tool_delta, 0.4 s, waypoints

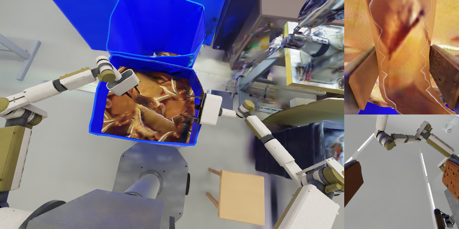R 64 624 217, -95 -29 9, -20 39 -90, 84. L -229 793 353, 18 98 -3, 84 -14 53, 49. Camera 816, 0 96 27, 100 0 0

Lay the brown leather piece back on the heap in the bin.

R500500500499500500499 L541473586515513499492
